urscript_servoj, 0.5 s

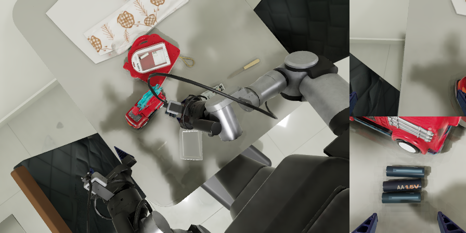R joints -39 -38 52 -120 -27 84 -43, 358 -70 54, 44 19 -88, 41 -91 1, 62. L joints -9 8 8 -138 14 83 93, 446 225 206, 83 -10 -54, -14 -99 -2, 103. Camera 340 -9 842, 2 -4 -100, -77 -63 0
servoj([-0.6822, -0.6623, 0.8991, -2.1000, -0.4722, 1.4719, -0.7448]) # right
rq_move(102) # right
servoj([-0.1510, 0.1457, 0.1459, -2.4171, 0.2361, 1.4406, 1.6236]) # left
rq_move(0) # left

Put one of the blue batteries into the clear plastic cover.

servoj([-0.6710, -0.6262, 0.9271, -2.0440, -0.4387, 1.4346, -0.7399]) # right
rq_move(103) # right
